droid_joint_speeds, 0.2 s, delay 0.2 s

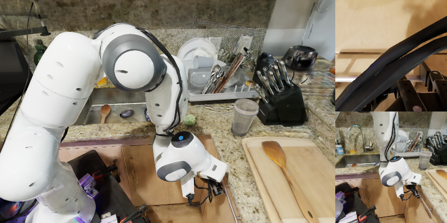R joints -19 37 -5 -142 8 209 5, 490 -260 63, 41 -30 -86, 58 81 0, 29. Camera 53 -447 779, 51 61 -61, 77 -64 0

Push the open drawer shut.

[0.14, -0.76, -0.12, -0.30, 0.06, -0.99, -0.08, 0.17]
